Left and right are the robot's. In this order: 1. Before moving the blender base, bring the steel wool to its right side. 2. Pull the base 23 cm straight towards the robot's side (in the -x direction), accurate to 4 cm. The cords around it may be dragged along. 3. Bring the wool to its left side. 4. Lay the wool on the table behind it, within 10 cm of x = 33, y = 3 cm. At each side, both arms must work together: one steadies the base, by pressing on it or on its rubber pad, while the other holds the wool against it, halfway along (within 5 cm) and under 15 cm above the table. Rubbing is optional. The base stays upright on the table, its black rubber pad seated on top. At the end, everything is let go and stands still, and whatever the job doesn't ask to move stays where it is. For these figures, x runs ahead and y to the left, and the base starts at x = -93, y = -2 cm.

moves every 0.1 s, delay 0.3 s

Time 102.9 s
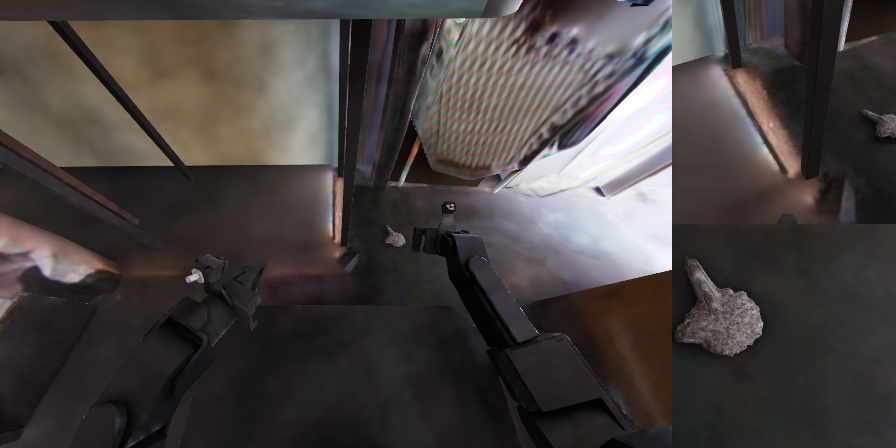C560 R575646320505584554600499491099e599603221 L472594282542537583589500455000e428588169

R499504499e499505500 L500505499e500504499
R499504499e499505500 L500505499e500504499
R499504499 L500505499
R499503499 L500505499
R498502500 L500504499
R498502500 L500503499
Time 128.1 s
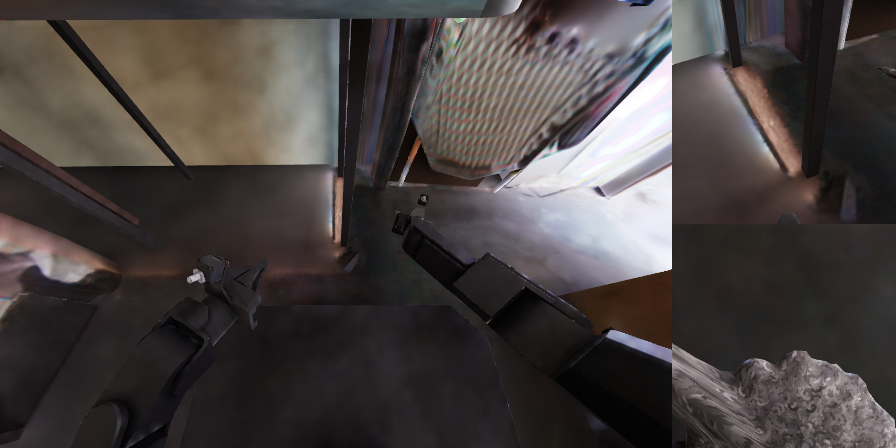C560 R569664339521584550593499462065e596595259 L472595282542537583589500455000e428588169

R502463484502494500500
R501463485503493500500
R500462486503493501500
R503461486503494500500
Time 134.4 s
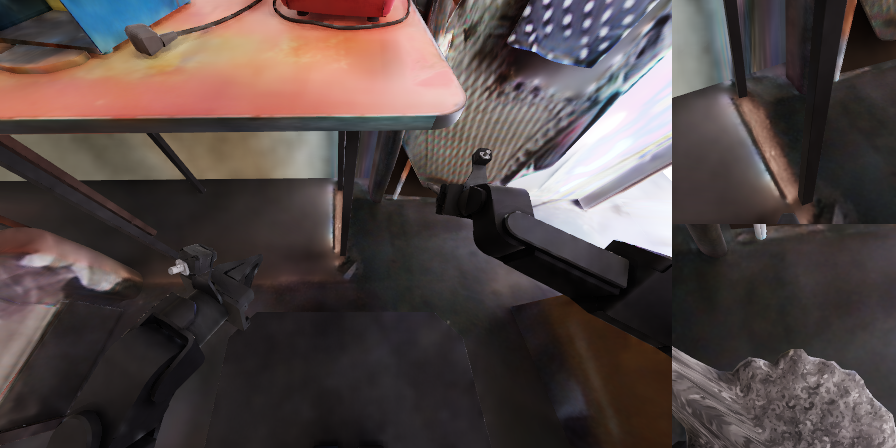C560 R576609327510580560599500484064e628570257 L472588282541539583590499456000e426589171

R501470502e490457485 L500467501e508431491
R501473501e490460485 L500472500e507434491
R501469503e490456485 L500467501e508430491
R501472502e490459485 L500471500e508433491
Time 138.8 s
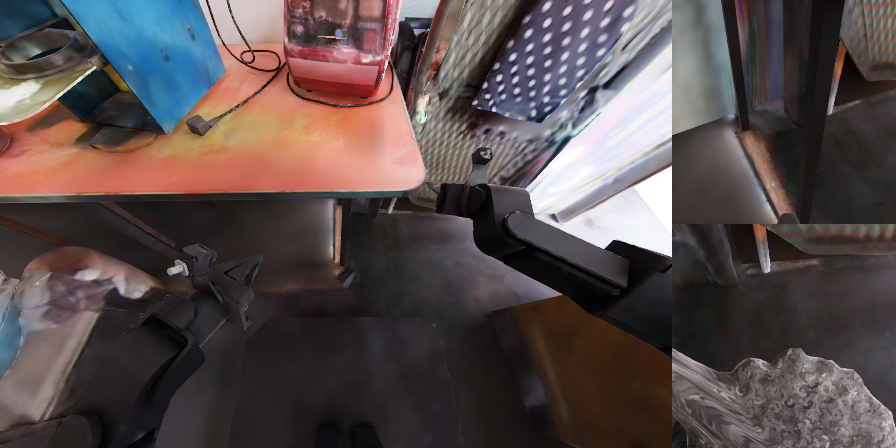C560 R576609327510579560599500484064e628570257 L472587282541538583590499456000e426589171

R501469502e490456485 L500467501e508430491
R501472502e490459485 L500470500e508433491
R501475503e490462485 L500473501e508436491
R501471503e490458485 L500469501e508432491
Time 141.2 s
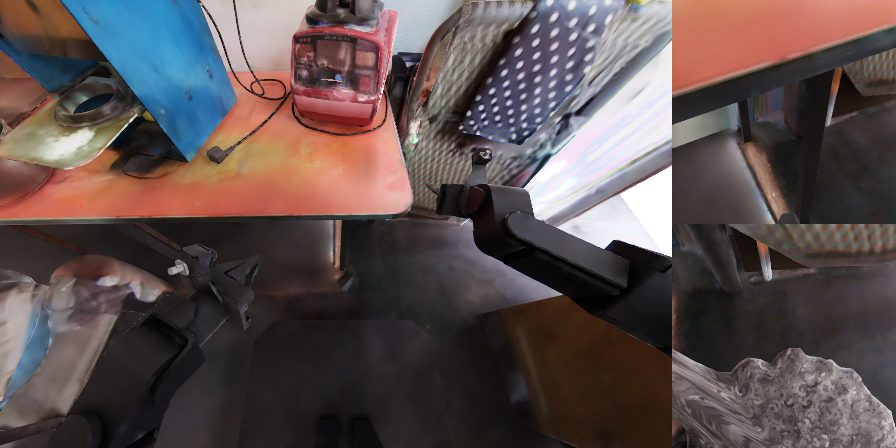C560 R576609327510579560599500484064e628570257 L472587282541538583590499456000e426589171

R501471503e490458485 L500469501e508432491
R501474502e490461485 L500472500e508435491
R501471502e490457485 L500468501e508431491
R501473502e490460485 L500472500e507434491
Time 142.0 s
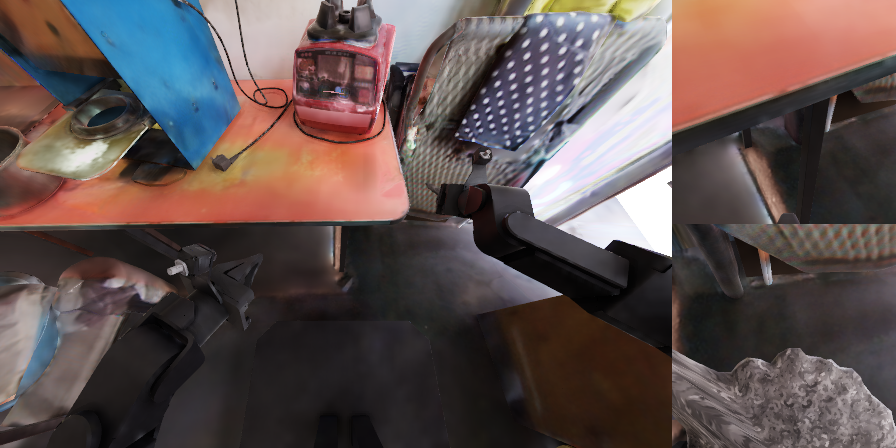C560 R576609327510580560599500484064e628570257 L472587282541538583590499456000e426589171

R501474502e490460485 L500473500e508435491
R501477502e490463485 L500474501e508437491
R501480502e490466485 L499478500e507440491
R501482501e490468486 L499480500e508443491
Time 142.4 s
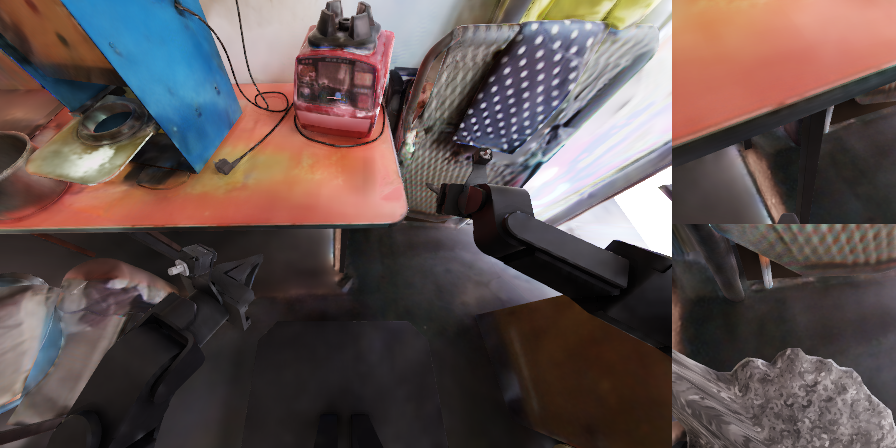C560 R576609327510579560599500484064e628570257 L472587282541538583590499456000e426589171

R502485500e490471486 L499483500e507447492
R500488499e490474487 L499485500e506450492
R497487500e490475489 L499485499e506453492
R495485501e491476491 L500486498e506456492
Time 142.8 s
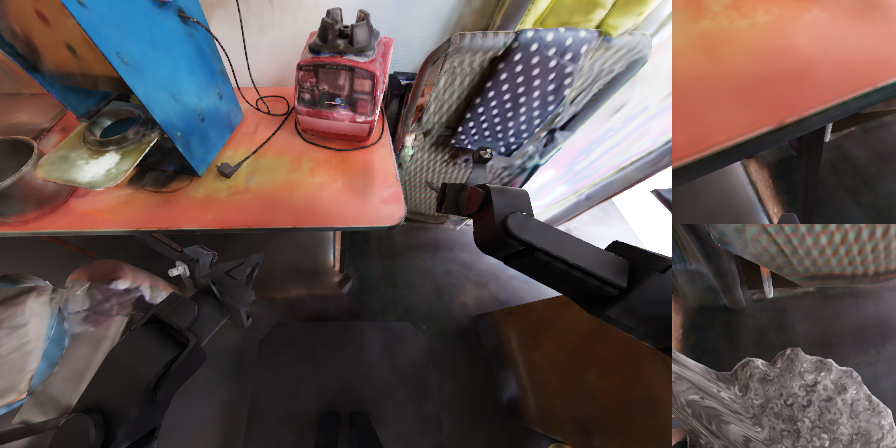C560 R576609328510578562599500484064e628570256 L472587282542536583589500455000e426589171

R492485500e491478493 L500484498e506459493
R491485500e491480494 L500484499e505463494
R492484500e492480495 L501484499e504466496
R497484500e495479495 L500484500e503470497
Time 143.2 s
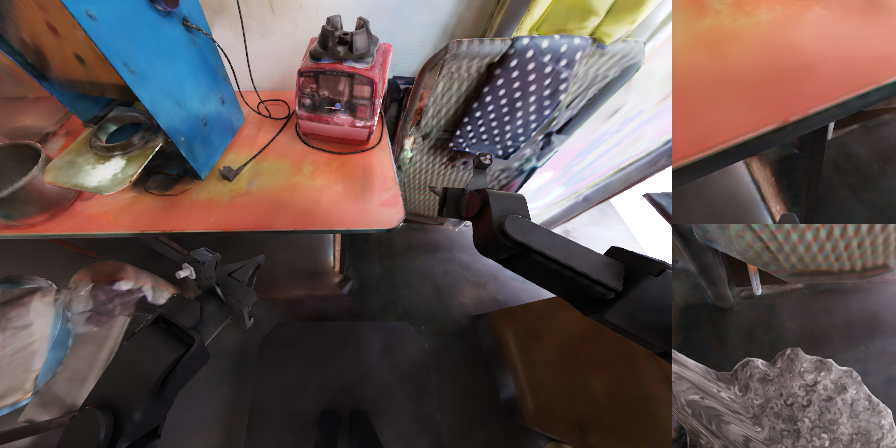C560 R579613328513578561598498482064e628571255 L472591282541537583589500455000e427588170

R499483501e497479496 L501484499e503473497
R499483500e498481497 L500483500e502476498
R499483500e499482498 L500483500e501479499
R499485500501500500507e499484499 L500484500e500482499
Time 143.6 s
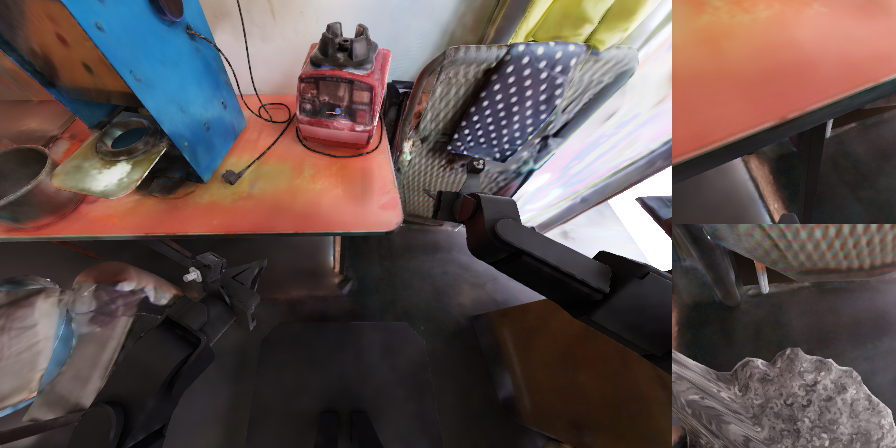C560 R577616328511579561598499483064e626574254 L472594282541537583590500455000e428588169

R499488500e499487499 L500487500e500485500
R499491499e499490499 L500490500e500488500
R499495499 L500493500
R499498499 L500496500
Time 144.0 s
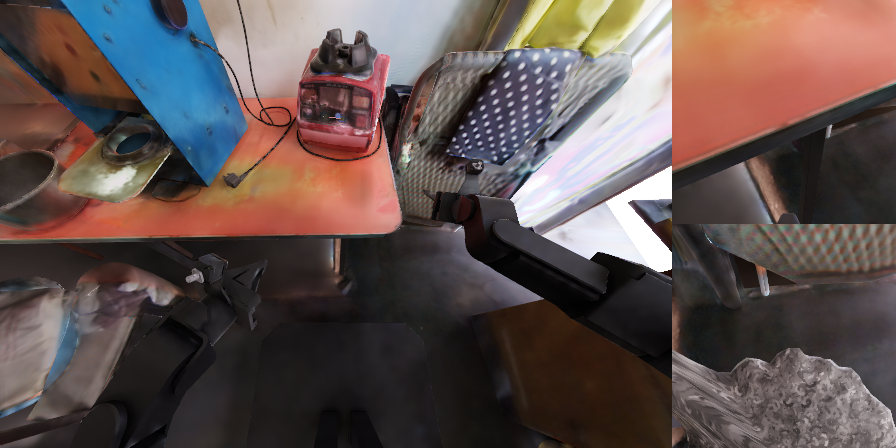C560 R577617328511578561598500482063e626575254 L472595282541538583590500456000e428588169

R499500499
hold
hold
hold
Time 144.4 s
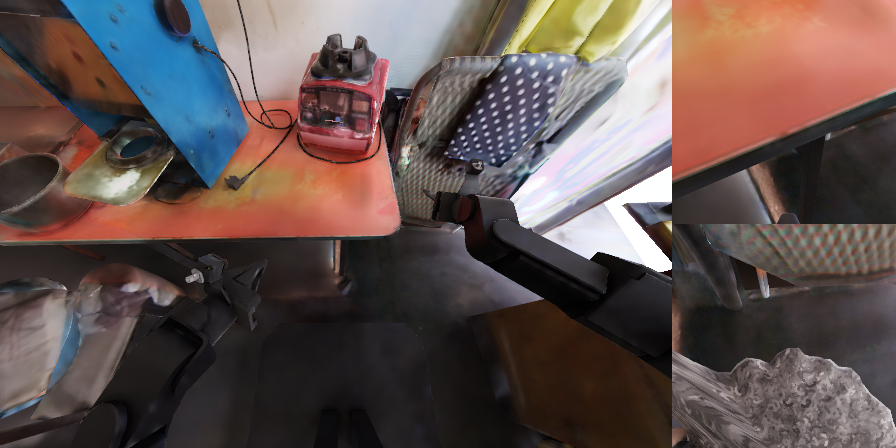C560 R577617328511578561598500482063e626575254 L472595282541537583590500456000e428588169

hold
hold
R497490499501498500500 L492499498
R496481498502496500500 L484497497500498500500
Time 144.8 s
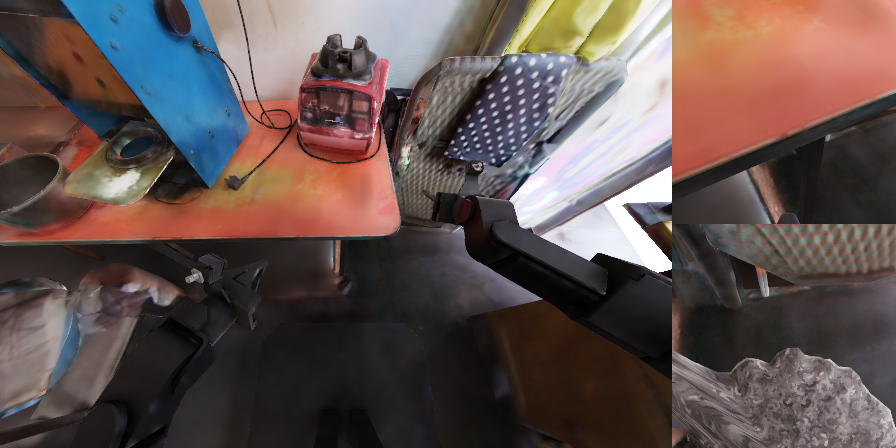C560 R577617328511578561598500482063e626575253 L472595282541537583590500456000e428587169

R493466497506493500500 L473497496500496502500
R495456496508492498500 L468494495500496501500
R501459498507493497500 L472494496500497501500
R498466502507493496500 L472494496501497503500
R488475501506492496500 L472493496501496501500
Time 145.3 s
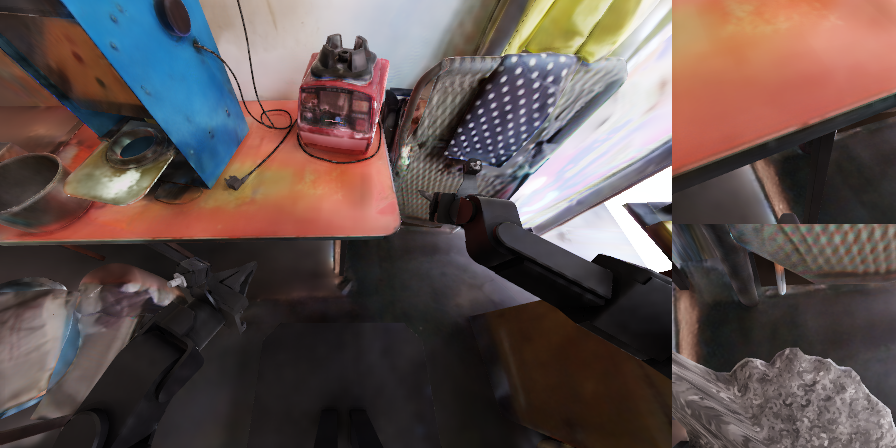C560 R571613325505578563599503488063e626574254 L466594281540537584591498458000e425584166

R481480499504492497500 L472495495500496502500
R474484501504492498500 L473496496500497501500
R465488503504491500500 L473495496500497501500
R456491502503490502500 L470496496499496502500e495484491
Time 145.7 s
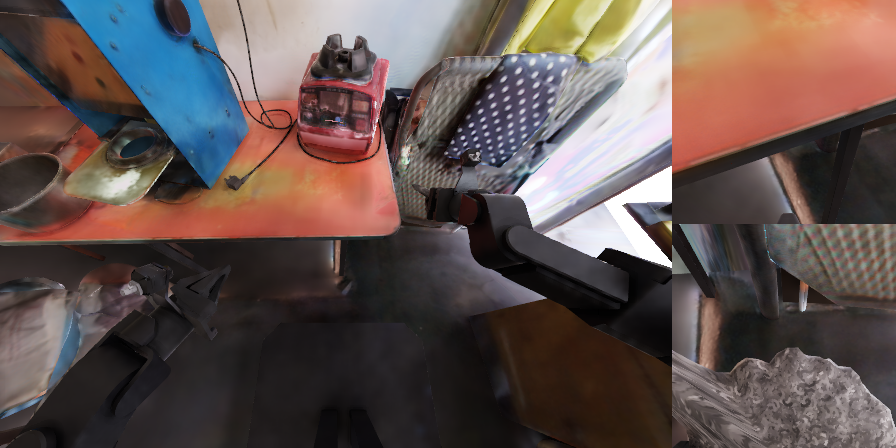C560 R566605324501575567600501498063e626572257 L455592279535536586593499463000e419576162

R457491502503490501500 L472495496500496501500e498486491
R460491503503491500500 L470495497501495502500
R461492504503491500500 L471496495499496501500
R477494505503494500500 L481497497
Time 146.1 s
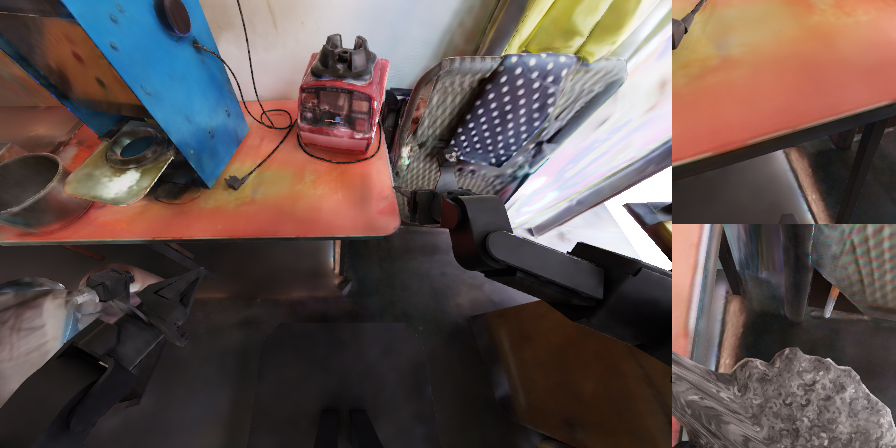C560 R553604323493574567600501509062e621574263 L445590277531536588594499467000e416570159

R479495505503495499500 L482497498500498502500
R473496504502494498500 L478495497501497500500
R460494504502492499500 L471495496500496501500
R460493506503492500500 L470496496499497502500
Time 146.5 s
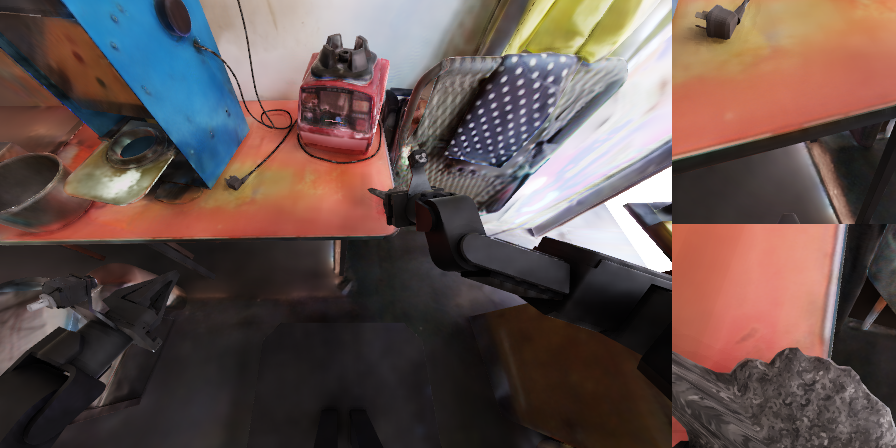C560 R539604323486573567598501519062e612578269 L436589275527536589596499472000e414563156

R464494506502492499500 L471495496500497501500
R465496505501492498500 L470495496500496501500e498489496
R463494506502492498500 L481497498500497501500e501496497
R463494506502492498500 L491498500
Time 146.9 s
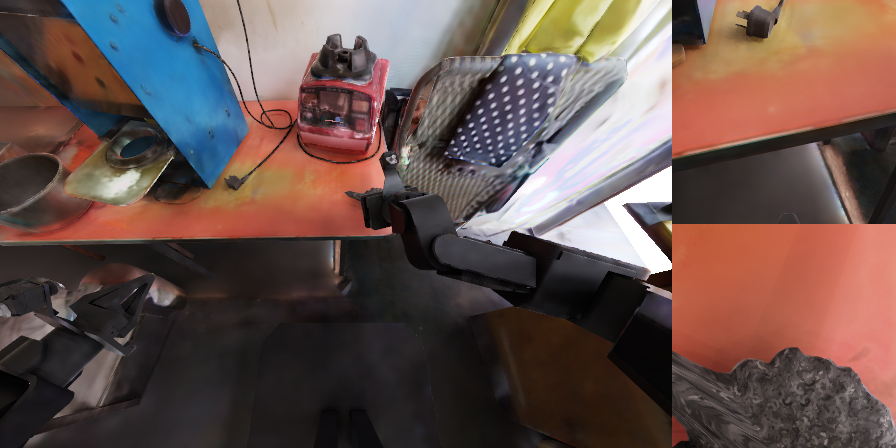C560 R525604322479573565596502529062e604580274 L427587273523536590597499475000e413559154

R463494506502492498500 L499498500
R479494506502496499500
R478495506501496499500
R473497505500494498500
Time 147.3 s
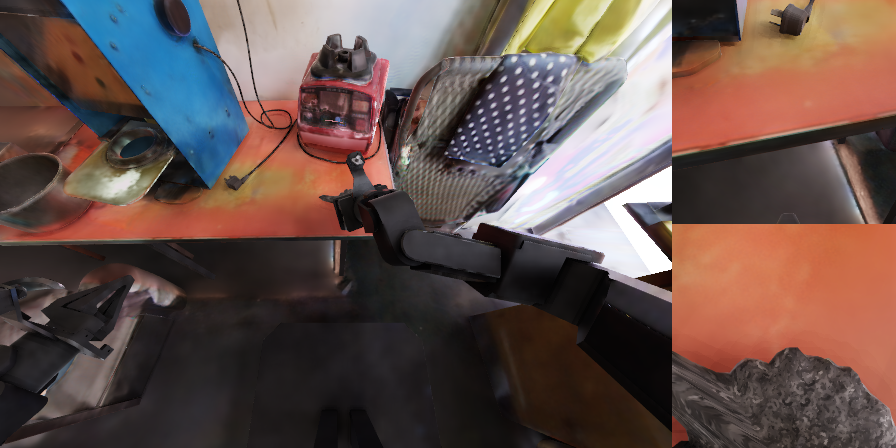C560 R510604322472574562592501540062e594581280 L421587273520536591598499478000e412557153

R462495505500492498500
R461493505501492498500
R464495506501493498500
R465497506501493498500
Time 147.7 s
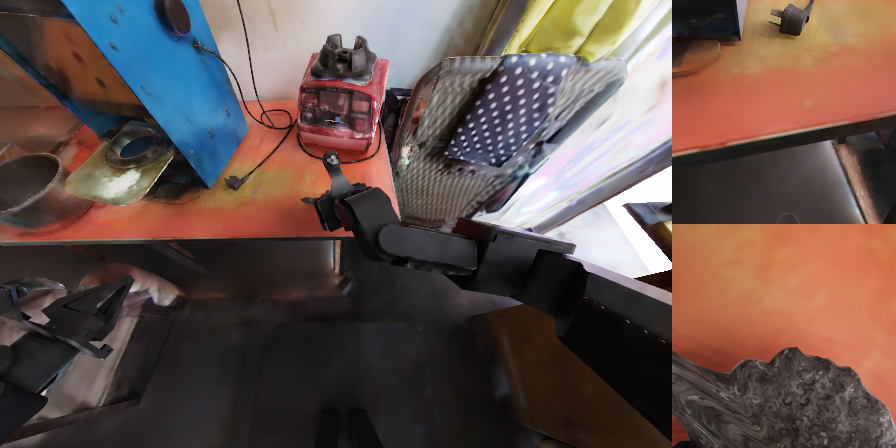C560 R499605321468575558588501547062e586581284 L421587273520536591598499478000e412557153

R464496506501493498500
R464496506500493498500
R464495507501493498500
R480495508502496498500
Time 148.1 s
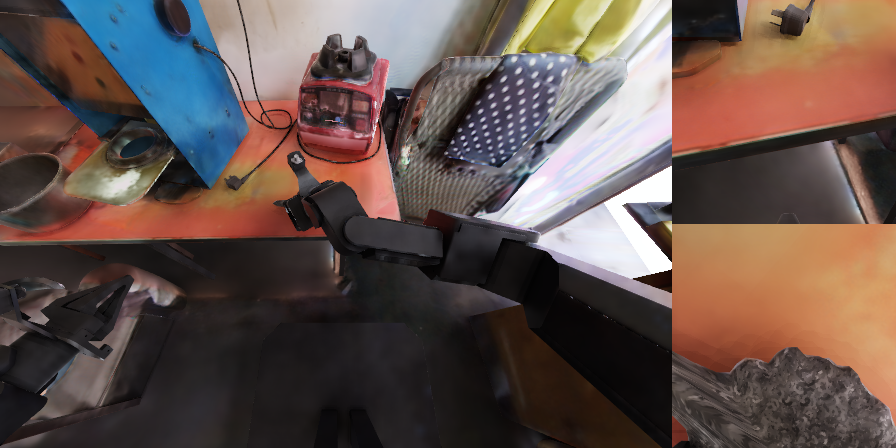C560 R484605321463576553582501557062e574581288 L420587273520536591598500478000e412557153

R480496507502496498500
R473497506501494498500
R463495505501493498500
R463495506501493498500
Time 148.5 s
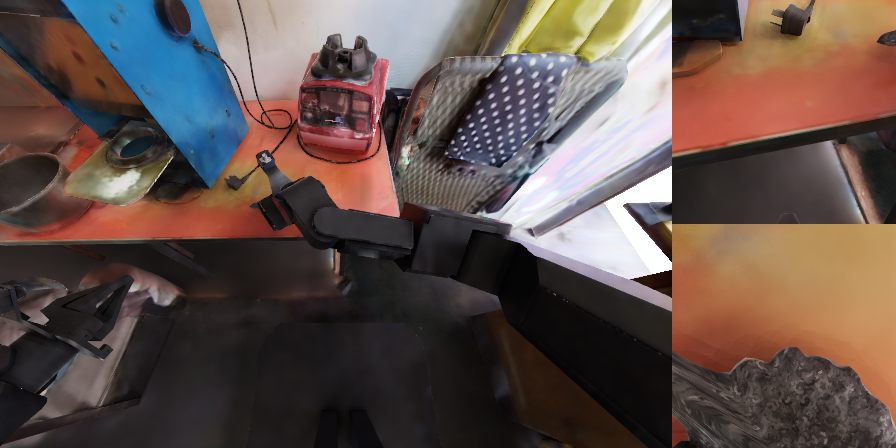C560 R471605321459577548577501564062e563579291 L420587273520536591598500478000e412557153

R471499508500494497500
R478501510500496496500
R485499510501498497507
R488498509501498497500
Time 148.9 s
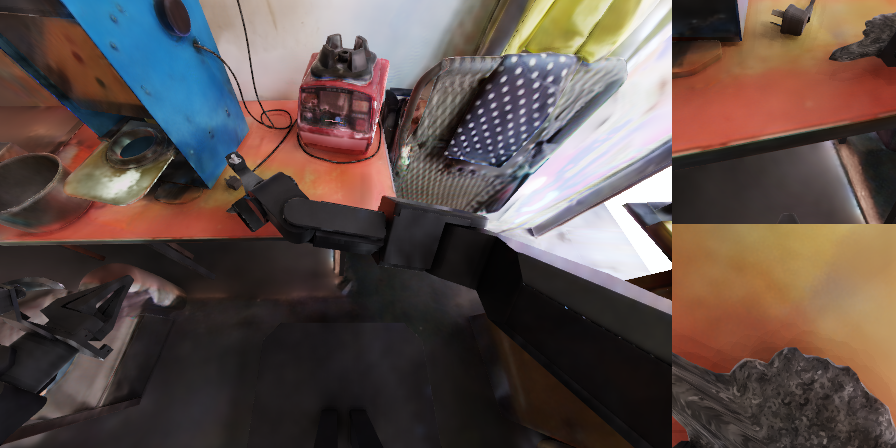C560 R457605320455579542570502571062e554577293 L420587273520536591598500478000e412557153

R490500508501498497500e488485508
R491499510501499497507
R493498509502499497500
R495498507
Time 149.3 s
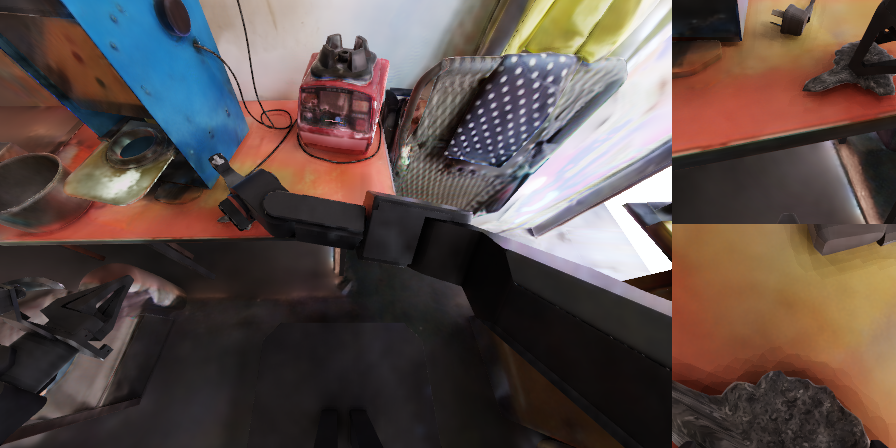C560 R450607320455581537567503574059e547575294 L420587273520536591598500478000e412557153

R497500506501499498507
R497502506 Le503504500
R497503507501499498500 Le503504500
R499503506 L499498502
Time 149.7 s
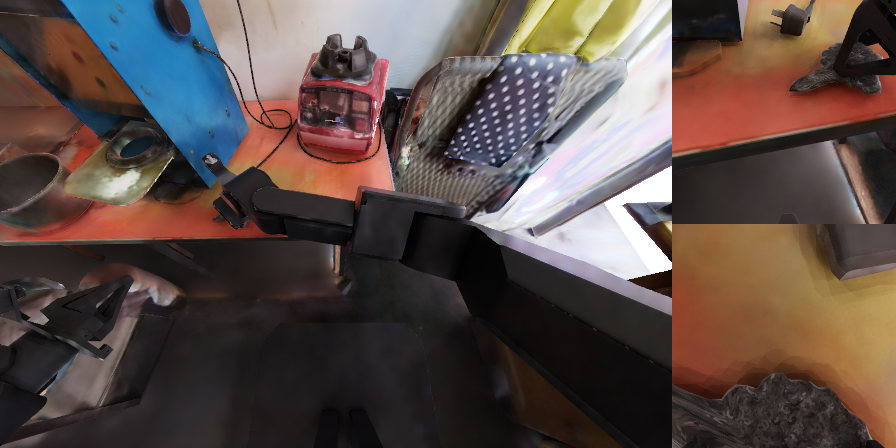C560 R447608321456582536566502575056e543572294 L420587273520536591598500478000e412557153

R502502507501500497537e498490506
R504502507501501497537e500491506
R504499508503500498525
R503496507503500499506
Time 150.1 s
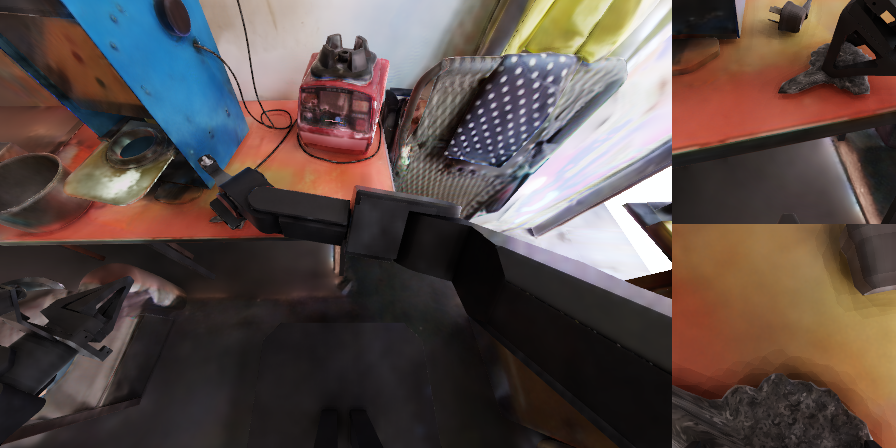C560 R445609321456583535565503576061e542572294 L421587272521537591597500478000e413557153

R503497507
R503497506
R503497505
R502499503
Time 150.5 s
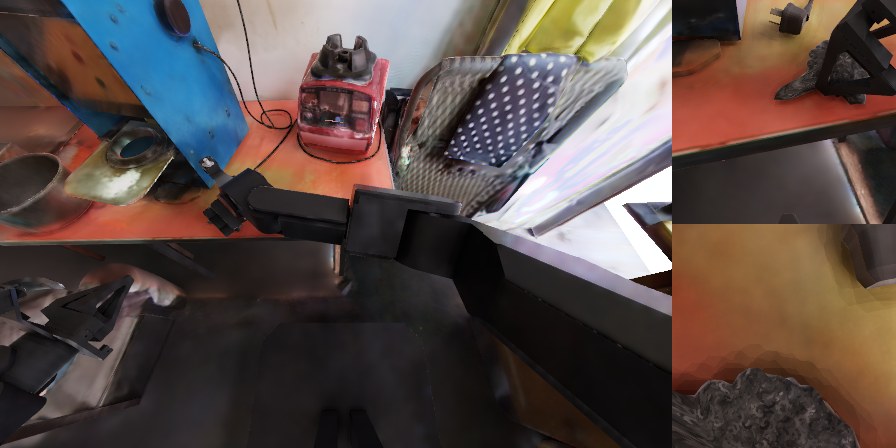C560 R445610321457583535565502576090e542571295 L420587273520537591598500478000e413557153

R502500502
R502500502
R502500502
R502500502
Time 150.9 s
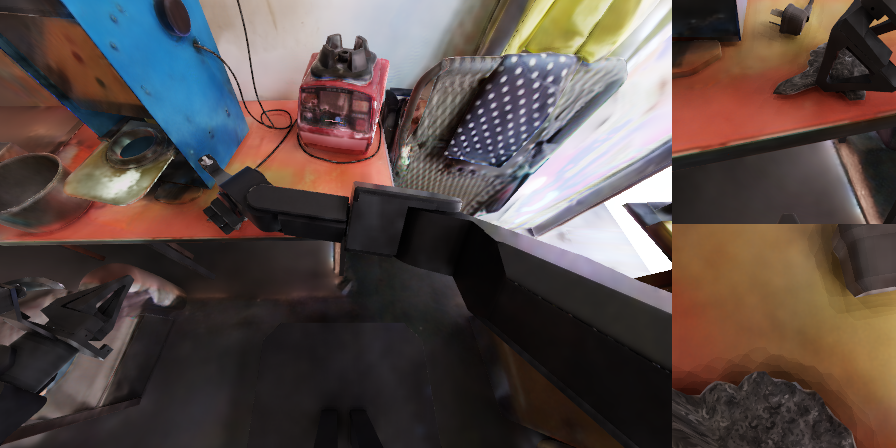C560 R445609322457583536565500576090e541570296 L420587273520537591598500478000e413558153

R502500501
R502500501
R502500501
R502500501
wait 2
R502493499
R504487497
R507476494
R510470492
R522473492503501503495
R535480493505503505495
R529494494502502503500
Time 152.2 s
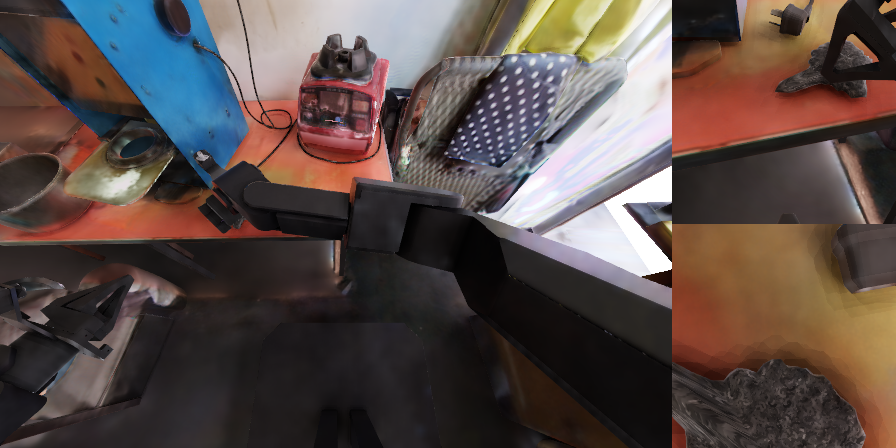C560 R446604320458583536565500576090e542568297 L420587273520537591598500478000e413558153

R529501490502502503495e529506499
R533502486503503505495e532511496
R540505484503503505495
R542508484502504505495
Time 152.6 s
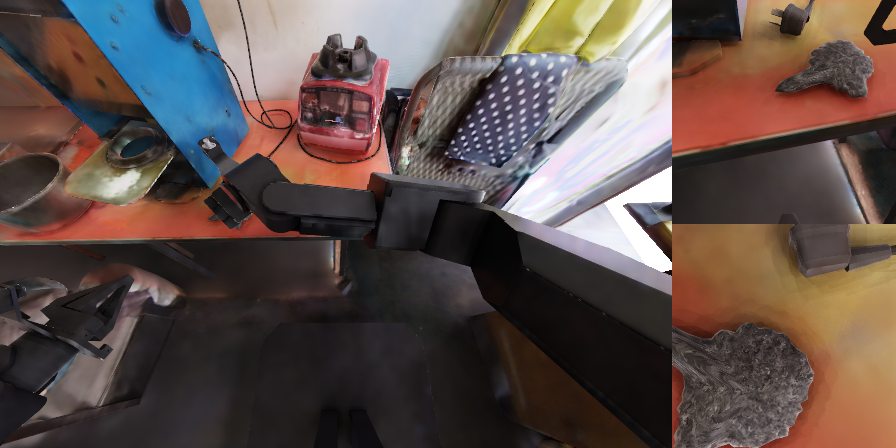C560 R454595318455578543568499574085e551568298 L420587273520537591598500478000e413558153

R539508479502503505495
R538506481502503505495
R539508482502503504495
R541508482502504504495
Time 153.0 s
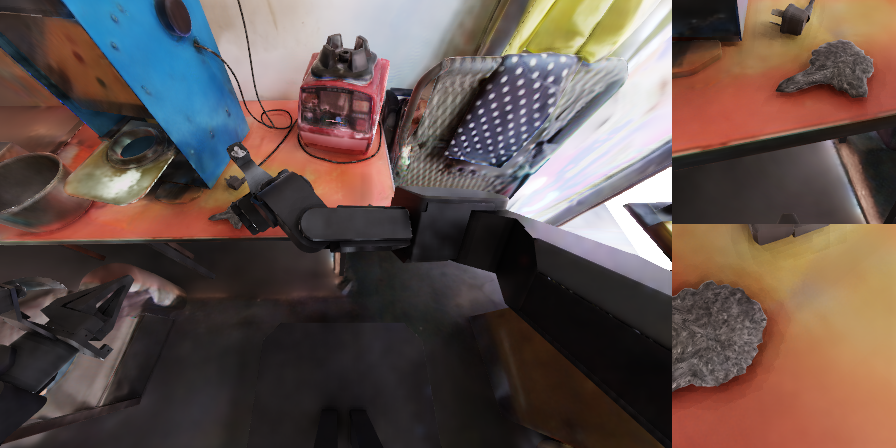C560 R466594315452571552572498569077e561572297 L420587273520537591598500478000e413558153

R539510482501503503495
R540511482500503502495 L507501503499502500500
R541511483501504503495 L515503507
R540511483500504502495 L519503509500504500500e501515509
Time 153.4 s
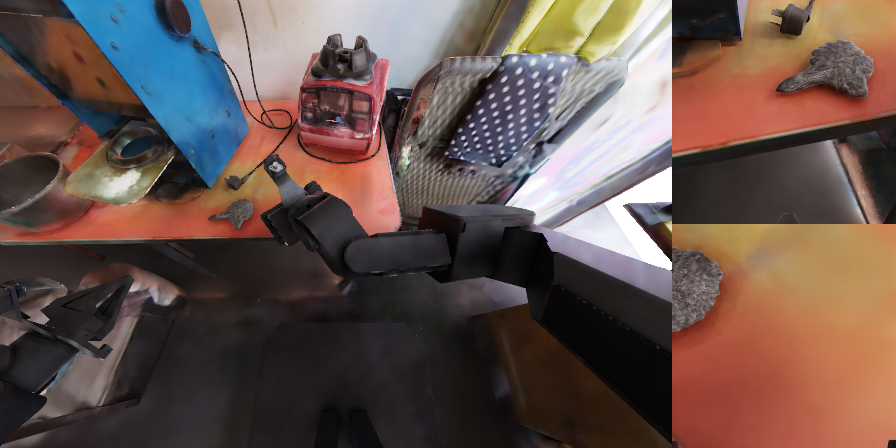C560 R479593311450563560576498565070e573576292 L420587273520537591598500478000e413558153

R539514482498503501495 L529502512501506500500
R537511485500503502495 L533503515501506500500
R540513485500504501495 L540502516501507498500
R529513486498502499495 L527500510501505499500
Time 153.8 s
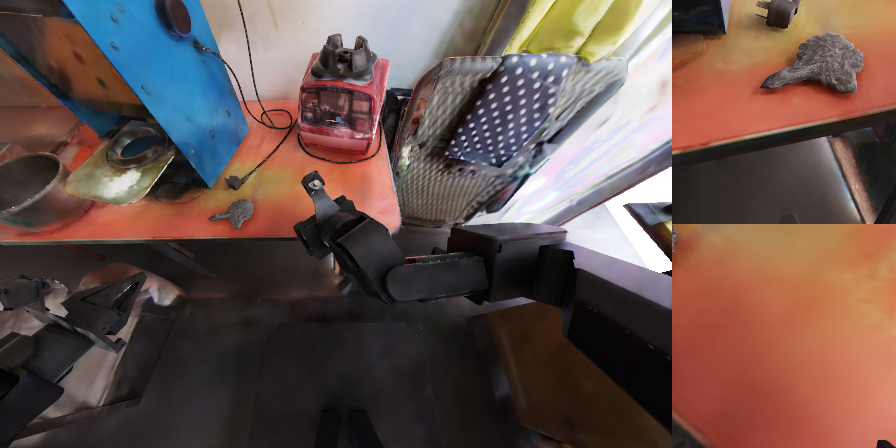C560 R492595307451558565579499561062e586579286 L424589275522539589597500476000e413562156

R528511487498502500495 L527500510501505499500
R531508488500503501495 L531505512500506501500
R541515485498504500495 L539503517501508499500
R530511488498503500495 L527500511501505499500
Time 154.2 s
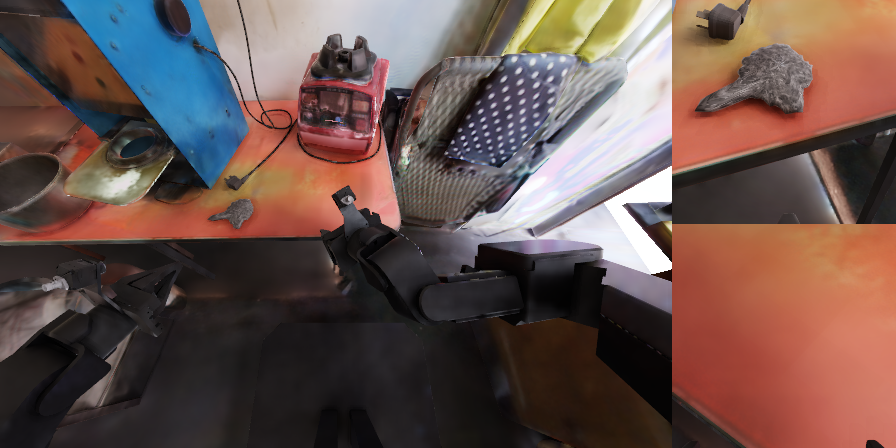C560 R502597304452555568581499559055e596581279 L435592280528539588595500469000e413571162

R529511487497503499495 L525500510501505499500
R531508487499503501495 L531504511500505500500
R539513485498504500495 L536503515501506499500e511526524
R532512488497503499495 L526501510500505498500
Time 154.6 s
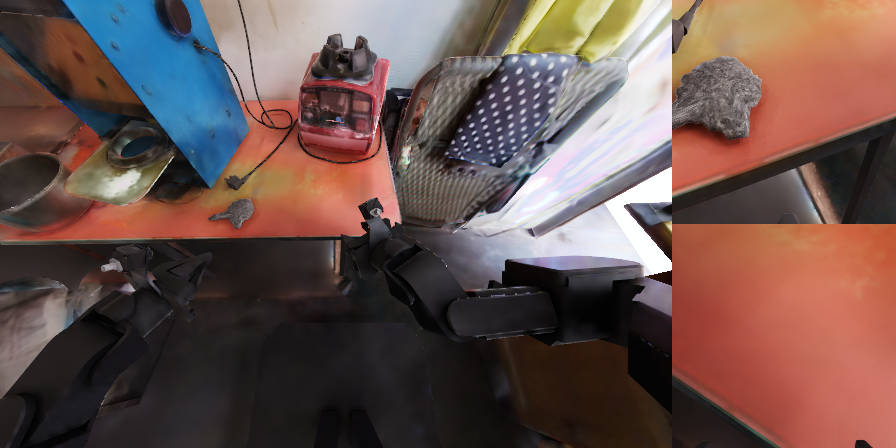C560 R512599301453552571583499556048e606581272 L446594285535540585593500462000e414579169

R524507491498502500495 L519503508500504500500
R522504492500502501495 L518504507500503501500
R524507490498503499495 L518504508499503499500
R522508490497503499495 L514505506499503499500
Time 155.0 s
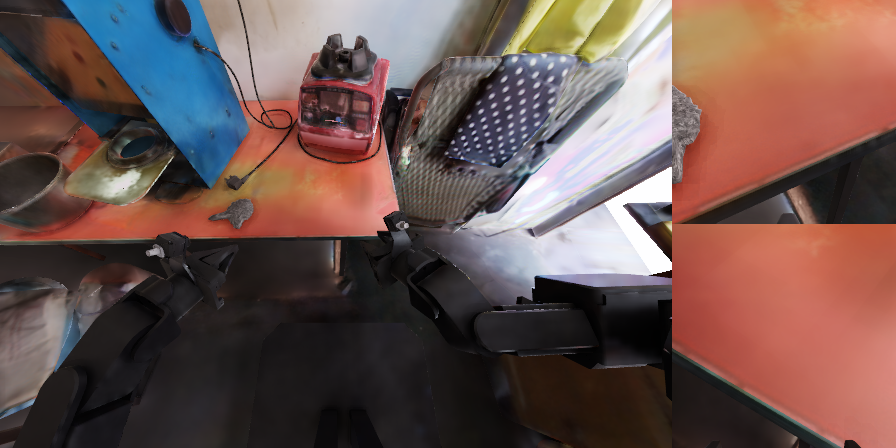C560 R522602298454550573585499553040e615579264 L457595290540539583590500457000e417587176

R516504493499502500495 L510505505
R517505493498502499495 L508505503
R515504493498502499495 L508504503499501500500
R515504493498502500495e513496483 L508504503
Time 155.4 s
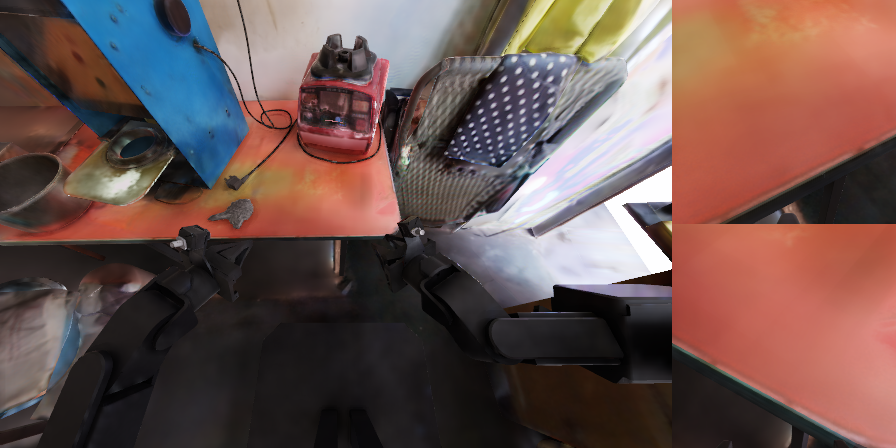C560 R527603297455549575586499551033e620578260 L463596293543539581588500453000e419591181

R514504493498501500495e513496482 L507504504499502500500
R516505493497502499495 L508504503
R513503495498502499495 L505504502e505503503
R509502495498501499495 L503503500
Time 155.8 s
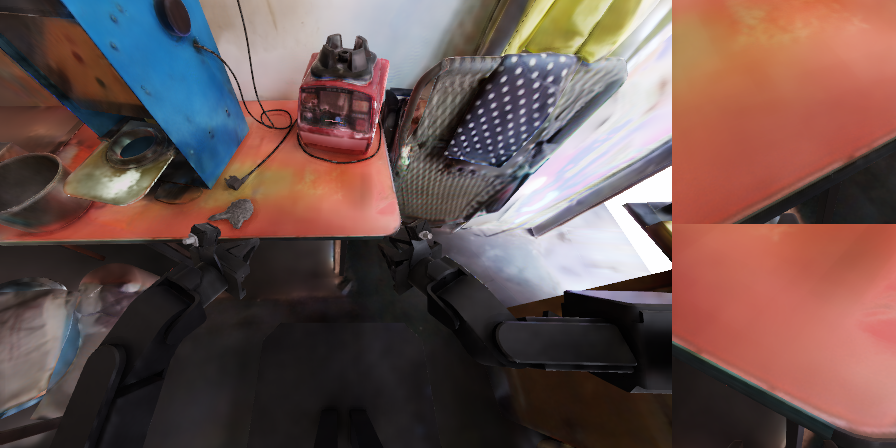C560 R530604296456548576586500551025e622577257 L466597294544540580587500451000e420593183

R508503495498501499495 L500503500
R508502495498501499495 L499503500
R508502495498501499495 L499503500
R508502495498501499495
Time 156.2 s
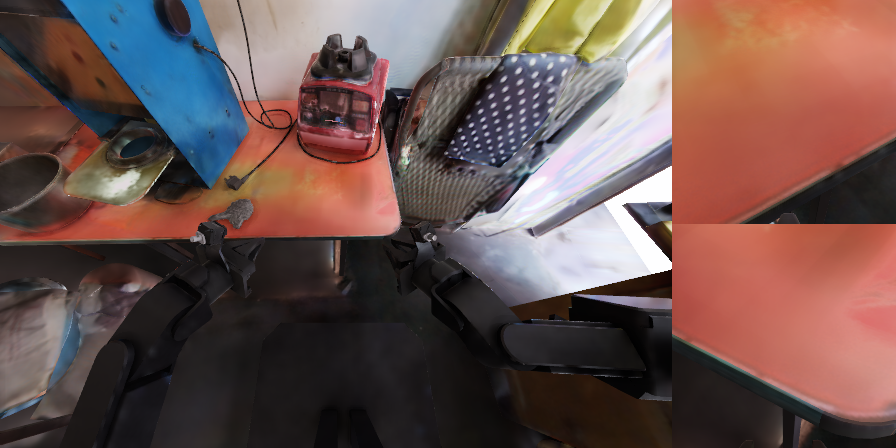C560 R531604296456548576586499550018e624576255 L468597295546539580587499451000e421594184

R506501497499501500495
R503500498499500500495
R502501498499500500495
R501499499500500500495
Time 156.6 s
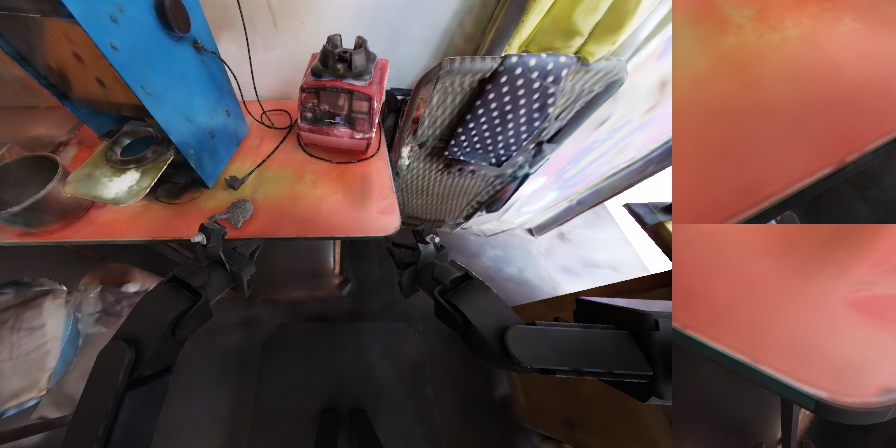C560 R533605295457549576587499550011e624576254 L467598295545540580587499451000e421594184

hold
hold
hold
R500492500e500492500 L500492500e500492500
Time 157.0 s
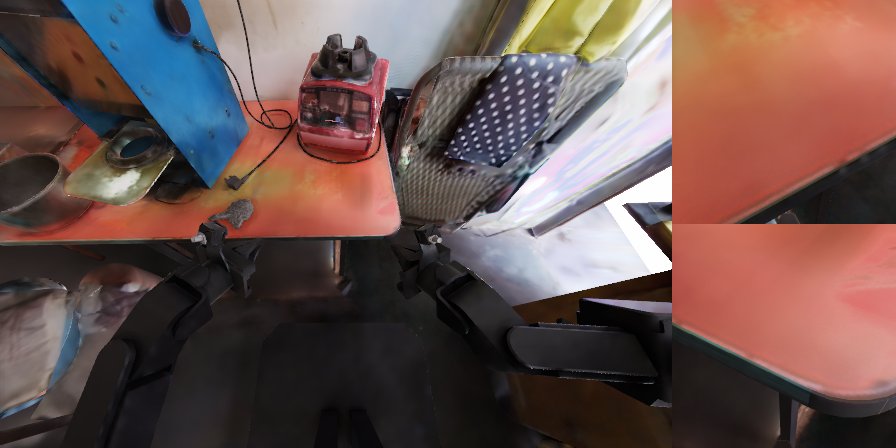C560 R533605295457550576587499549000e625575254 L467598295545540580587499451000e421594184

R500486500e500485500 L500485500e500485500
R500479500e500478500 L500478500e500479500
R500475500e500473500 L500473500e499473500
R500470500e500469500 L500469500e499469500
R500467500e500465500 L500465500e500466500
R500462500e500462500 L502461500e500462500
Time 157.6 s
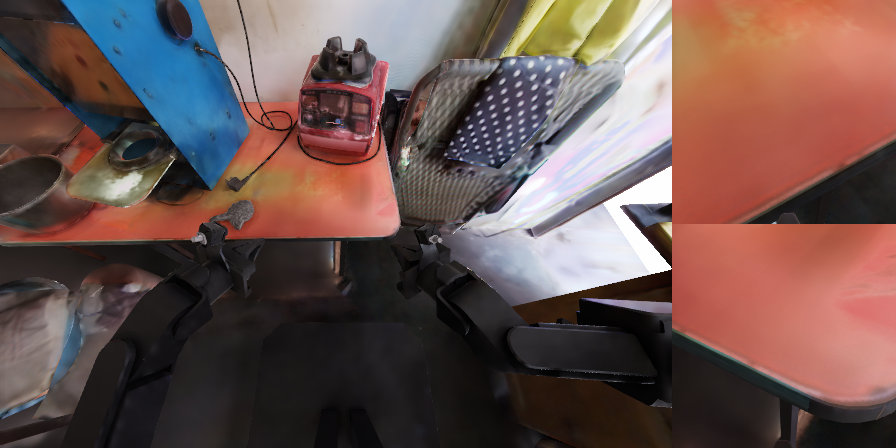C560 R533605295457549576587500549000e625576254 L467598295545540580587499451000e421594184

R500459502e500458500 L502457501e500458500
R500459503e500454499 L503454500503502500500e501454499
R499458504e500451499 L503453500503502500500e503450497
R499457505e500447499 L502454500e504446496
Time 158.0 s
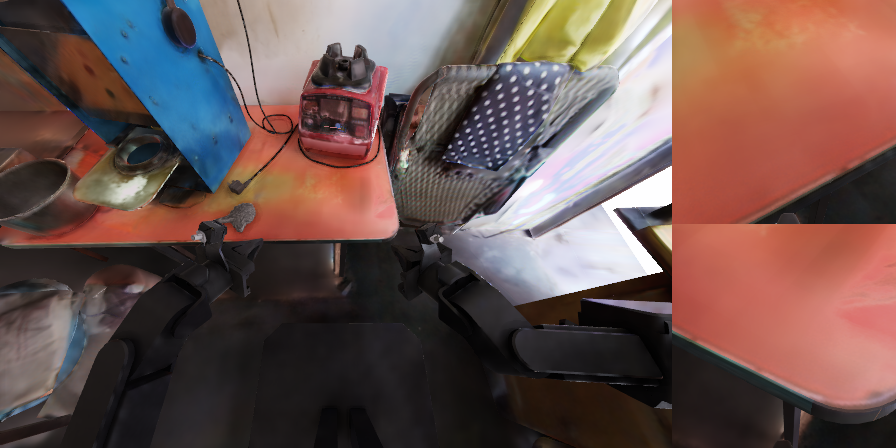C560 R533603293457551575587500549000e625575254 L466598295544542579588498452000e421594185

R498458504e500444497 L502453500e505442495
R498458504e500441496 L502454499e507438493
R498457504e500438494 L502454500e509435491
R498464504e500442492 L503461500e511438490
